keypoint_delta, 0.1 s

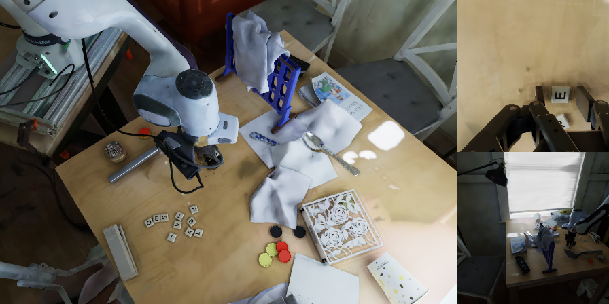R -63 809 378, 0 100 0, -66 0 75, 41. Camera 820, 0 89 45, 100 0 0

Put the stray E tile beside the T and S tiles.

R499500499473501532527500471
